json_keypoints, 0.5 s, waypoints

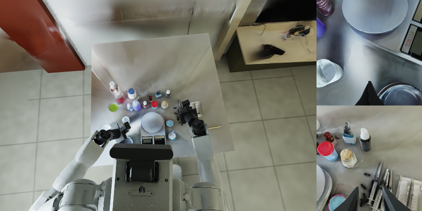R 469 -191 159, 68 31 -66, 42 -91 0, 31. L 342 142 82, 31 -53 -79, -87 -49 -1, 0. Camera 80 -46 1426, 31 0 -95, 2 -100 0
{"right": {"points": [386.6, -228.2, 237.7, 458.1, -167.6, 158.5, 479.3, -213.9, 158.6]}, "left": {"points": [305.7, 206.3, 176.6, 333.5, 137.3, 81.9, 351.0, 147.0, 82.1]}}

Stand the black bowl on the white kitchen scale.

{"right": {"points": [386.7, -228.3, 237.5, 458.1, -167.6, 158.3, 479.5, -214.2, 158.4]}, "left": {"points": [272.6, 267.3, 168.2, 283.3, 188.2, 73.7, 335.7, 217.5, 74.2]}}
